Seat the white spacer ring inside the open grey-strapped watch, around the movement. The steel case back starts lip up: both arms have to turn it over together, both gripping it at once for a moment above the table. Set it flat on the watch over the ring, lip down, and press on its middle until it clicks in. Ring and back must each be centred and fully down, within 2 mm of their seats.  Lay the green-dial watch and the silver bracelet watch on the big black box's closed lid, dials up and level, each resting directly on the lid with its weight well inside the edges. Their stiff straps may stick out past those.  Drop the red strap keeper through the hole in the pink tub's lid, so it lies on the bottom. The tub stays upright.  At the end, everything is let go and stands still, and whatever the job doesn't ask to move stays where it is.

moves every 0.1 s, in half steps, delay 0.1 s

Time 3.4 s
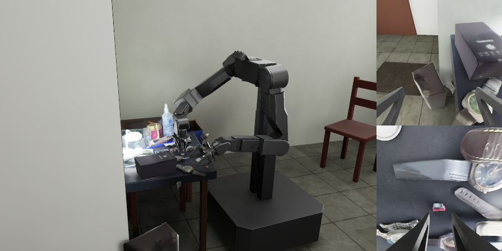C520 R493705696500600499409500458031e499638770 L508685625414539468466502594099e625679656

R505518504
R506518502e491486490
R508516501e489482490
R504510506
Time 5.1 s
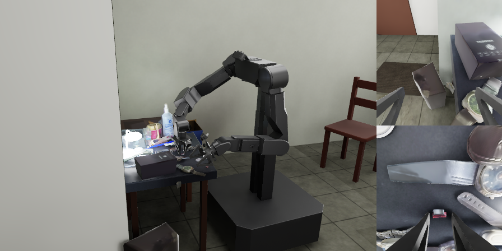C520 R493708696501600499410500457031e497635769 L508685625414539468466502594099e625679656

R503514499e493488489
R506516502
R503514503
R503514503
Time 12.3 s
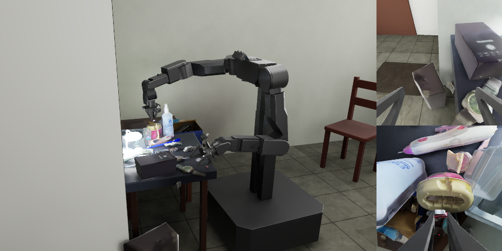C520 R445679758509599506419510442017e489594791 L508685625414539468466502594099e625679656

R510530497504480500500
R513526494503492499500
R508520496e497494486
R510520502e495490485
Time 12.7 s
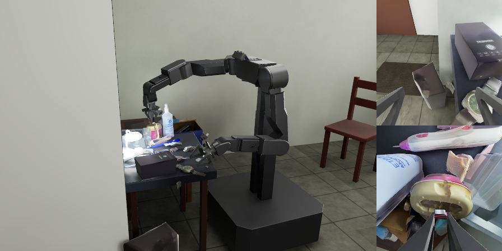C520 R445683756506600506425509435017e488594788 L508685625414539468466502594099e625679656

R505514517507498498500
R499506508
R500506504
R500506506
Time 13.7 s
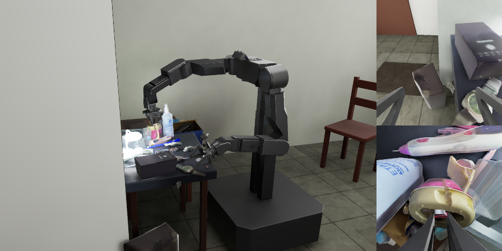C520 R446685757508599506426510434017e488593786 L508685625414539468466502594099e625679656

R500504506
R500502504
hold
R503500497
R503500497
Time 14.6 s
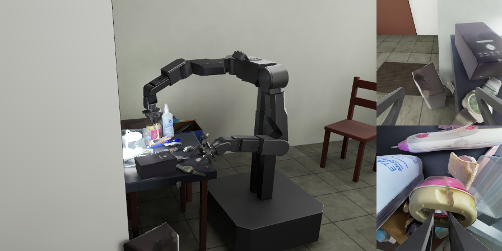C520 R445685758507599508426510434023e488593786 L508685625414539468466502594099e625679656

R501500496
R501500496
hold
hold
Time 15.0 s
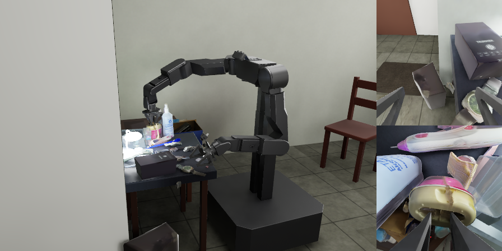C520 R445685757507599507425510434026e488593787 L508685625414539468466502594099e625679656

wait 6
R503482499
R503462499
R519440471497494501500
R532426448496488505500
R551440412492478505526e501460503
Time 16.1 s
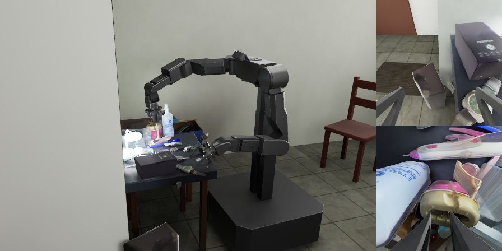C520 R451680755509599509427513433026e488591788 L508685625414539468466502594099e625679656

R567466399492472504526e495464479
R579488414500466504516
R592500406499464504500
R598506408499464504500
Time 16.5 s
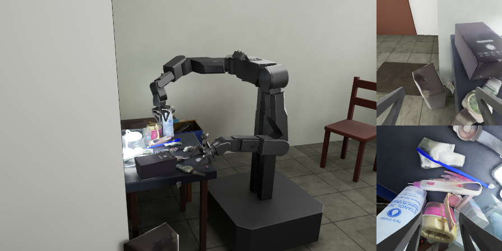C520 R464676737506600506438508422051e488588787 L508685625414539468466502594099e625679656

R602510414497464501500
R603514418497466501500
R606516422498466499500
R612524426500464500500
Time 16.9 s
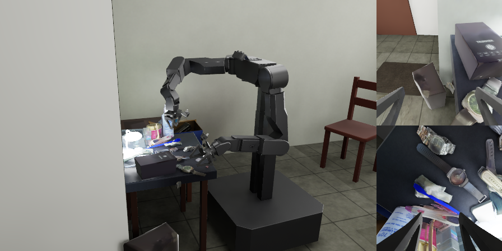C520 R482677719502600503456504410051e486589777 L508685625414539468466502594099e625679656

R612526426500466500500
R614528427499466497500
R611530426498468499500
R608538431500468500500
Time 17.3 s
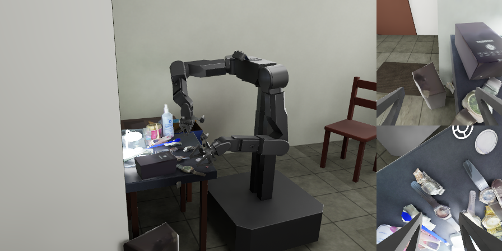C520 R503682703501600502476502403051e485594762 L508685625414539468466502594099e625679656

R608544433500468500500
R592556440497472501500e523566415
R576564449499474502500e527572427
R545560470500484500500
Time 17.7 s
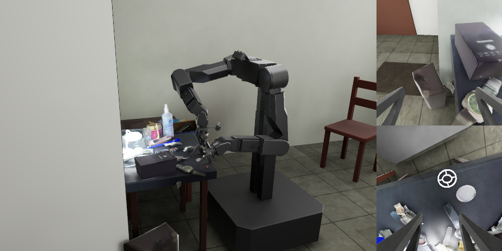C520 R523691691500600500496500400051e488603744 L508685625414539468466502594099e625679656

R513550477499490502500
R491536490
R486530497
R488520498
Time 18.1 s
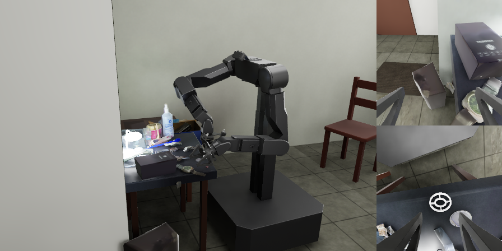C520 R529699687501600500503500400051e492613739 L508685625414539468466502594099e625679656

R490516498
R490512498
R490508498
R490506498
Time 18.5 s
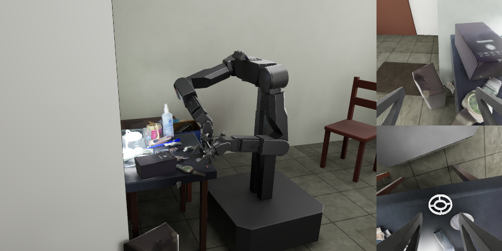C520 R528701687502600500503500400051e492614739 L508685625414539468466502594099e625679656

R490506498
R490504498
R490504498
R494504498
R494502498
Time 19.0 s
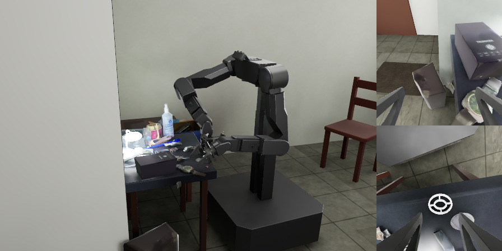C520 R528702687501600500503500400051e492614739 L508685625414539468466502594099e625679656

hold
hold
hold
R502510501
R502518501
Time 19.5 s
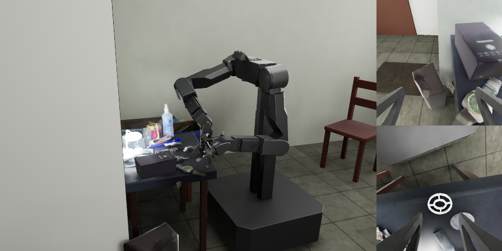C520 R527702687500600500503500400051e492614738 L508685625414539468466502594099e625679656

R509522503
R511516504
R508514501
R503514499
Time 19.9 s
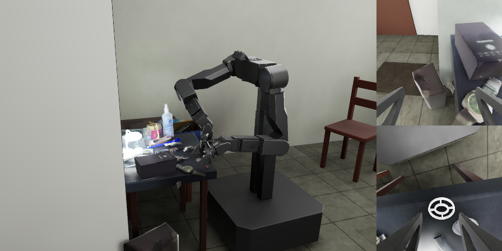C520 R528705687499600500503500400051e493616738 L508685625414539468466502594099e625679656

R504516501
R508516503
R506514502
R506512500
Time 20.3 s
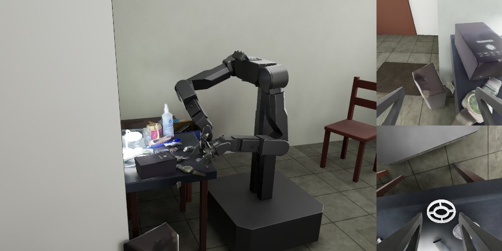C520 R527707687499600500503500400051e493617738 L508685625414539468466502594099e625679656

R506508500
R506506500
R506504502
R506504502
R506502502
R506504502
R504502501
R504502501
R504502501
R504502501
R504502501
R504502501
R504502501
R504502501
R504502501500500500483
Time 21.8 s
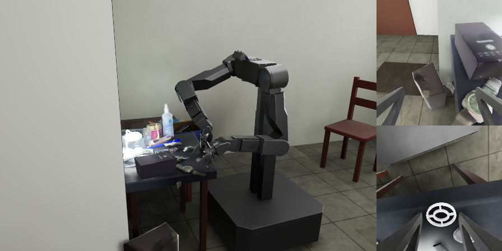C520 R527708687499600500503500400051e494618738 L508685625414539468466502594099e625679656

R504502501500500500483
R504502501500500500489
hold
R504502501
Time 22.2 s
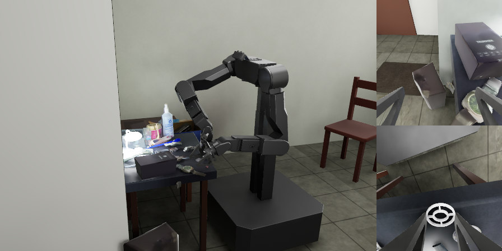C520 R528708687499600500503500400038e494618738 L508685625414539468466502594099e625679656

hold
R499482502500500500506
R497462501
R469434510498516499500
R439410516497530503500
R388420527495548509500
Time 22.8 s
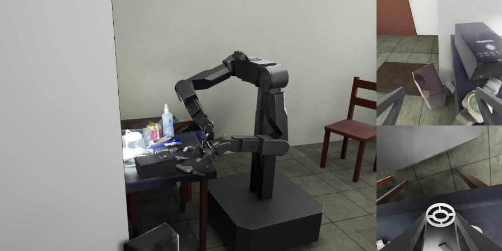C520 R529703690503600503496503400038e492616741 L508685625414539468466502594099e625679656

R378442536495558507500
R385466545499562504500
R380474543500562506500
R370478540497564508500e492482585
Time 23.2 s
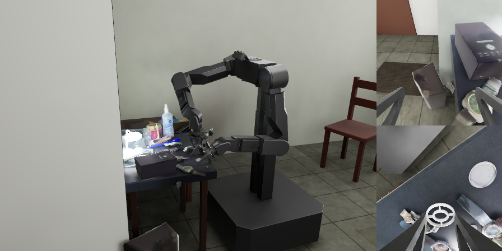C520 R512696698503600502459503409038e487609757 L508685625414539468466502594099e625679656

R368480541497566508500e496488581
R375490544499568504500
R387504548501566503500
R417514535499554502500
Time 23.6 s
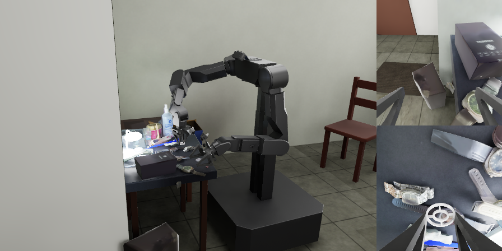C520 R490695705501600501423501436038e487608770 L508685625414539468466502594099e625679656

R437516526499544504500
R468516512499526502500
R484512503498512499500
R485504499497506501500
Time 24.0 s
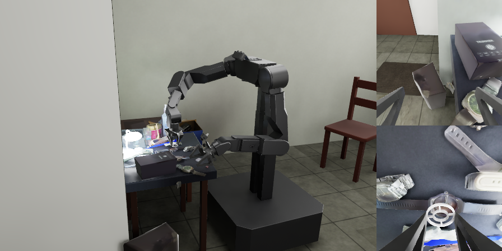C520 R481701710500600501410501456038e488611774 L508685625414539468466502594099e625679656

R484500498
R486492497
R486490497
R487488495
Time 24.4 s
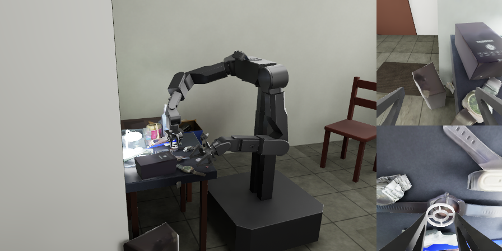C520 R481703711501600501409501458038e488612774 L508685625414539468466502594099e625679656

R487488495
R487488495
R487488495
R489488496
R490490498
R492492499
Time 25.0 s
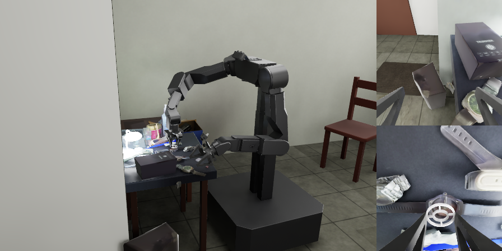C520 R481702710501600500409501458038e488612774 L508685625414539468466502594099e625679656

R494494500
R494494498
R496494499
R496494499
R496496499
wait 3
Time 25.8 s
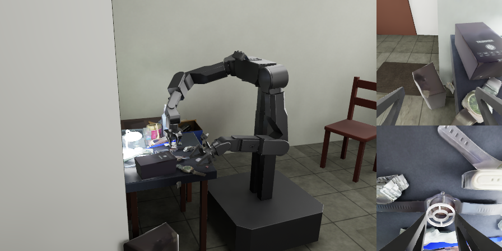C520 R480702710500600500409500458038e488612774 L508685625414539468466502594099e625679656

R497506501
R497512503
R494516504
R498516506
R505518504
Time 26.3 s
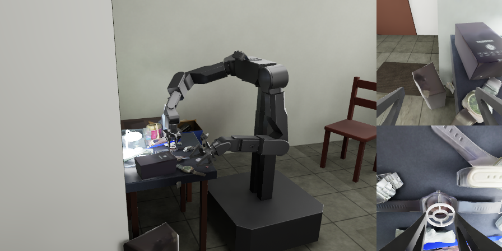C520 R478702710499600499409499459038e488612774 L508685625414539468466502594099e625679656

R508520501
R511520500
R513520500
R514518503
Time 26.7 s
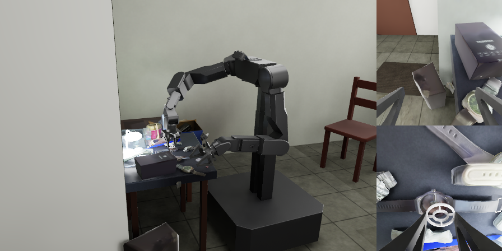C520 R477703710498600499409498459038e488612773 L508685625414539468466502594099e625679656

R514518503
R516518502
R516516502
R516516502
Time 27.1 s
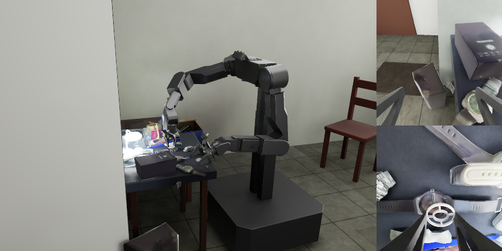C520 R476703710498600499409498460038e488612773 L508685625414539468466502594099e625679656

R514514503
R508508503
R503504503
R501504503
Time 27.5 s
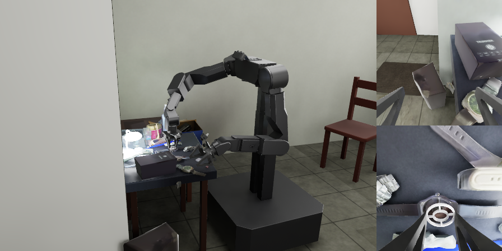C520 R478705710499600499409499459038e488613773 L508685625414539468466502594099e625679656

hold
hold
hold
hold
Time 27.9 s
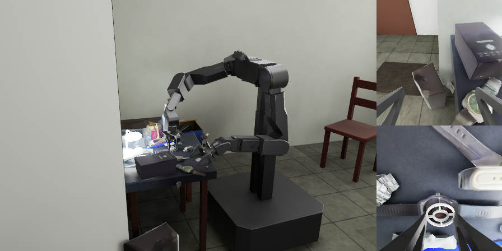C520 R478705710499600500409499459038e488613773 L508685625414539468466502594099e625679656

hold
R504502500
R509504499
R509502499
R507500498
R505498498
R505496498
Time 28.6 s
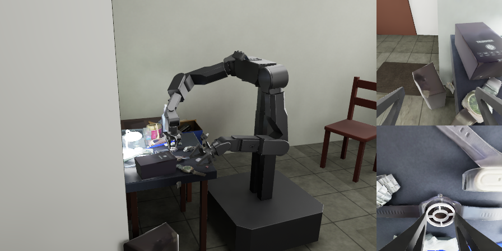C520 R479706711500600500409500459038e488614773 L508685625414539468466502594099e625679656

R505498498
hold
hold
hold
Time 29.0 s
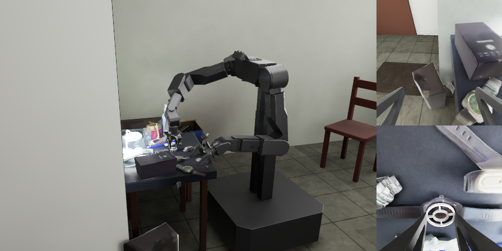C520 R479706710500600500409500459038e488614773 L508685625414539468466502594099e625679656

R498498499
hold
hold
hold
hold
R496498500
R496498500
R496498500
hold
hold
hold
R496500499
R496500499
R496500500
R496500500
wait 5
R501500498500500500514
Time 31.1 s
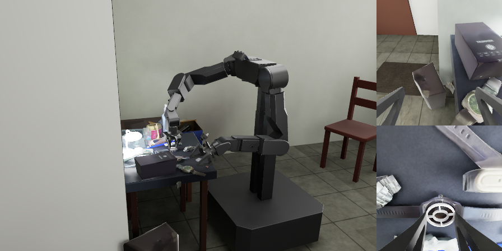C520 R479706710500600500409500459038e488614773 L508685625414539468466502594099e625679656

R501500498500500500509
R501500498500500500505
hold
hold
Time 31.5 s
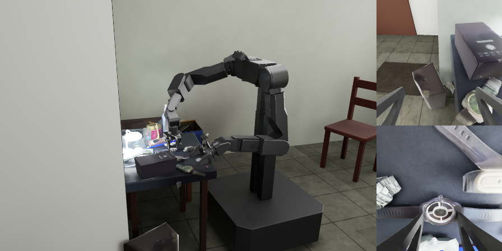C520 R479706710500600500409500459048e488614773 L508685625414539468466502594099e625679656

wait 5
R500480500
R503460499
R529442472498494499500
R554432447497488501500
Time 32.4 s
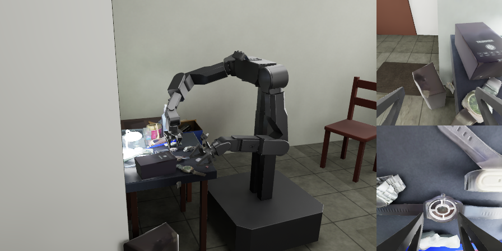C520 R480703710500600502409501459048e488613772 L508685625414539468466502594099e625679656

R589450422496484499506
R613468403494480498506
R629482392493476495500e509536422
R630492401496478494500e513540418
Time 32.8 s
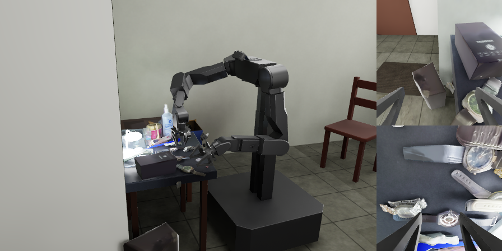C520 R493695696497600502412498452052e488612764 L508685625414539468466502594099e625679656

R620508418498482493500
R607510429500480496500
R577516452500484496500
R558524470501486496500
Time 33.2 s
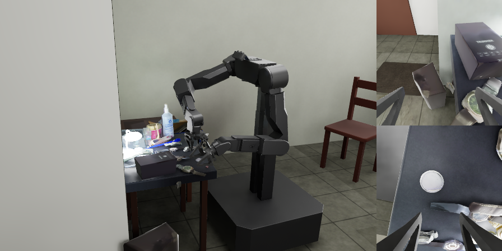C520 R513694678499600500418499442053e491618749 L508685625414539468466502594099e625679656

R525530494503494499500e507502470
R506532507e504496484
R496524511
R493510502
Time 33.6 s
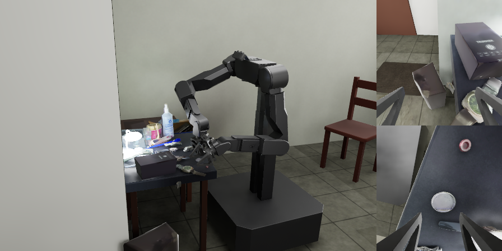C520 R520699676501600500421501438053e493620743 L508685625414539468466502594099e625679656

R496506500
R499504502
R499504502
hold
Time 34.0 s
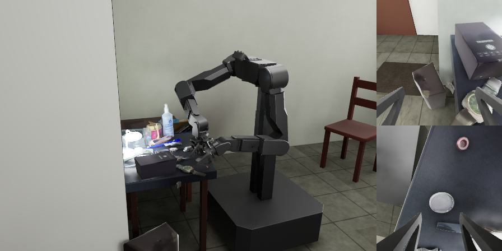C520 R519700676501600500421501439053e493620742 L508685625414539468466502594099e625679656

R499502504
R499502504
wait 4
R497514501
R497526501
R496530500
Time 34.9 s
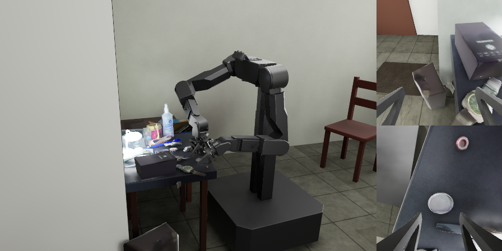C520 R518701676499600500421499439053e493620742 L508685625414539468466502594099e625679656

R504530501
R509520499
R506518500
R506518500
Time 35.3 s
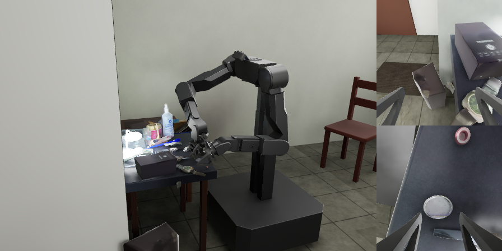C520 R517705676499600500421499439053e494621742 L508685625414539468466502594099e625679656

R508520501
R510518502
R509516499
R508514501
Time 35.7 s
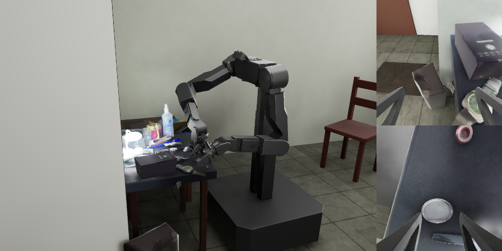C520 R517707676499600500421499439053e494622741 L508685625414539468466502594099e625679656

R508514501
R508510501
R508508501
R508508501
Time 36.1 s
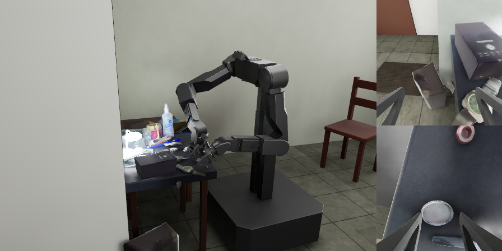C520 R517708676499600500421499439053e494623741 L508685625414539468466502594099e625679656

R508508501
R508508501
R508508501
R506506502
R505506504
R505506504
R505506504
R503506503
R503504503
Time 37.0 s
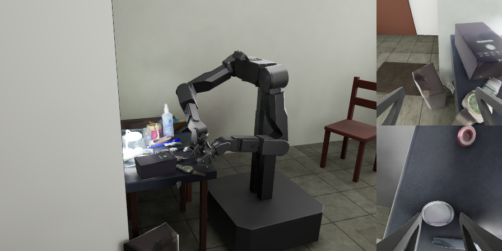C520 R517708676499600500421499439053e495623740 L508685625414539468466502594099e625679656

R503504503
R503504503
R503504503
R503504503
R503504503
R503504503
R503504503
R503504503
R503504503500498500487
R503504503500498500487
R501504503500500500492
R497504501
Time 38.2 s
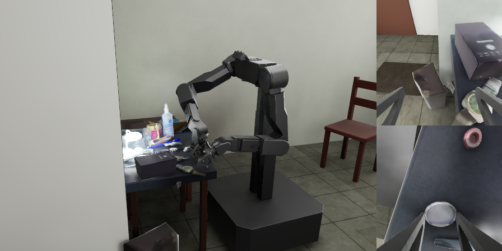C520 R518708676500600500422500437043e495623741 L508685625414539468466502594099e625679656

R497504501
R497504501
R497504501500502500507
R497504501
R497504501
R497504501
R497504501
R497504501
R497504501
R497504501
R497504501
R497504501
R497504501
R497504501
R497504501
R496484500 L501480498507504505471
R492464499 L503460497512508507472
R492434497492500497500 L508430495522516516484
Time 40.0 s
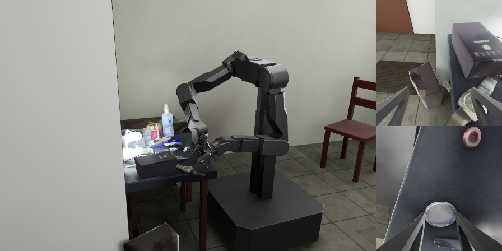C520 R518708676500600501422501438043e494623741 L508685627413541472468497595077e625679656

R494410493484498496500 L510410491531524526500
R479390492472500496500 L514408492535526528500
R479390492464500493500 L512412502540528530500
R484394496461498490500 L510418519540530530500
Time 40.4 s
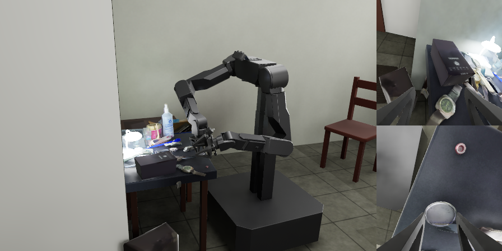C520 R519696676505599490421498438043e491619748 L510670630404528501490464593069e628677649

R486394497460498492500 L509428529540530530500
R482392496460498494500e488478585 L510446542543530529500
R482392498460498494500e493482583 L507462550543530527500
R482394498459500489500 L506484558545532523500
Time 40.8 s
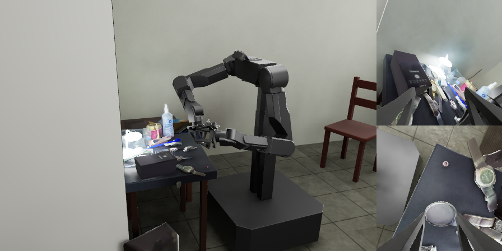C520 R517680675514593466421489440043e488615763 L513654638404499529523438575069e629676647

R486400503461498490500 L504496570547534522500
R481400506462500492500 L499502577550534521500
R479398505462500494500 L497502578551534523500
R476400506460498494500 L491496576549534522500
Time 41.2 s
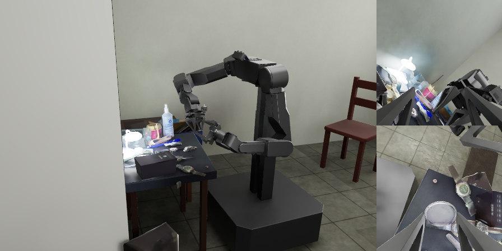C520 R515664675522579443419482444043e489613777 L515648652417468546552426543069e627678650

R476402508460498492500 L484490573549534522500
R470406512464502493500 L476478570542530520500
R469408514465502491500e514502554 L470476570535526515500
R467412515470500493500e513498545 L470470553527518514500
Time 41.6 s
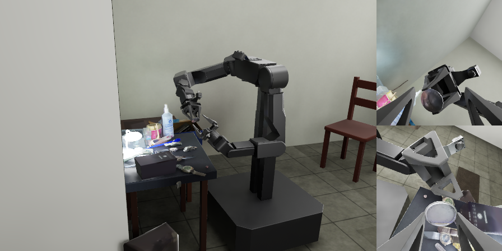C520 R511647676528560425418474449043e490611787 L514643666436440548570429506069e618680655

R458416515474502495500 L468472540518512509500
R459434508484504498500 L475480521511506504500
R460450504489504500500 L480486514
R479466494493502502500 L483492511e484498490
